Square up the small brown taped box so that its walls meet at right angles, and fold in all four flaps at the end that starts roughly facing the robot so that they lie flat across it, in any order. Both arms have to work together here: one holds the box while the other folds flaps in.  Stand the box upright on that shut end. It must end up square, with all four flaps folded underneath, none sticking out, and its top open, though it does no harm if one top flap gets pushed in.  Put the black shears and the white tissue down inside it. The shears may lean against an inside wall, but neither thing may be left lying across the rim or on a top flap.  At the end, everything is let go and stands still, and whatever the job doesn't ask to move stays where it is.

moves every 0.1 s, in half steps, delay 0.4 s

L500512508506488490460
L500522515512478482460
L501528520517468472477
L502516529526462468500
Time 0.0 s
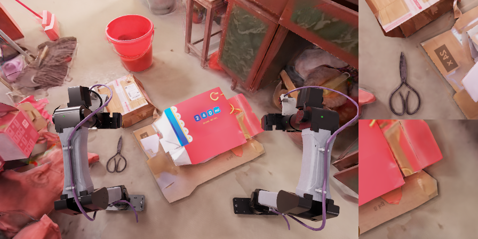C558 R598665347502588547600499498093 L424663351503587550600498498093

L501506535534460466500
L502504539536460465500
L503504543536460465500
L502502545537460463500
L502500545537460463500
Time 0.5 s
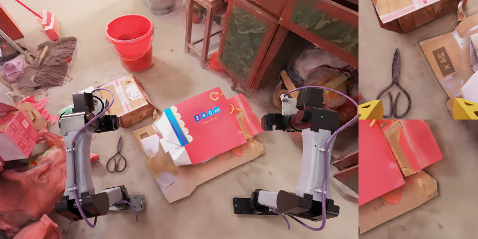C558 R598665347502588547600499498093 L423672352504586551599489512051

L502498543537458463500
L500496544538458465500
L500496546538458465500
L498496546538458465500
L498494546539458467500
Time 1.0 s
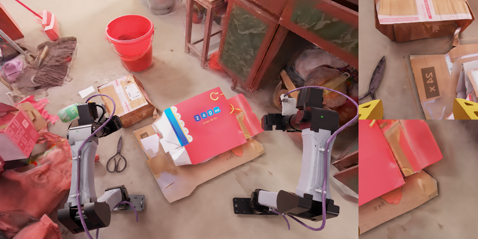C558 R598665347502588547600499498093 L424680356504578562589468534051

L498492544539458469500
L495490543539458469500
L491490544540456470500
L491490544540454470500
L491488542540454470500
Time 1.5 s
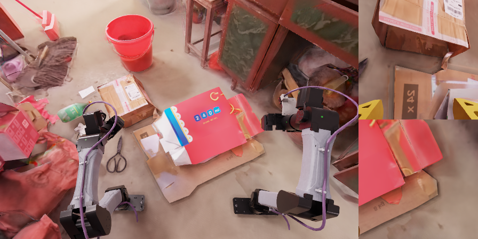C558 R598665347502588547600499498093 L424688361503569572569447549051

L488486541539454469500
L484484542539452469500
L484488542539452469500
L486494541537452469500
L486500539535452470500
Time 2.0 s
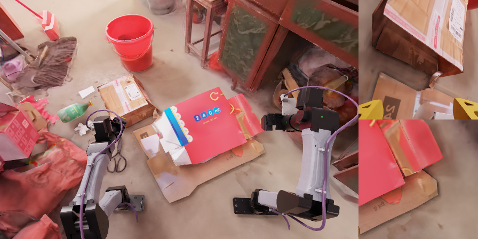C558 R598665347502588547600499498093 L424695365496561579545430556051

L485498537535454470500
L484490533534458474500
L485486529533464476500
L487478522527472484500
L489480520525476487500
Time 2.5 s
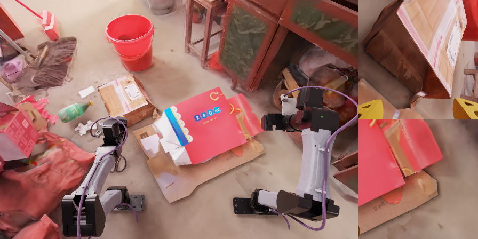C558 R598665347502588547600499498093 L424701370485552584517418554051

L490484517522478488500
L492494517519478486500
L492498517519478486500
L494496514517480487500
L494490510516484491500
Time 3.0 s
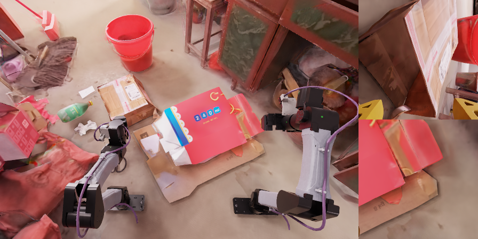C558 R598665347502588547600499498093 L423702374476545586499411546051

L494484508513488496500
L495484505512492499500
L495488505508494500500
L497490505508494500500
L497492503506496500500
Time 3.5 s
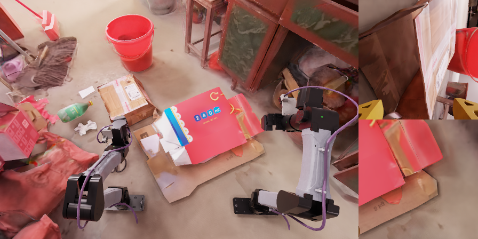C558 R598665347502588547600499498093 L422704376471542586488409541051

L499494502
hold
hold
hold
hold
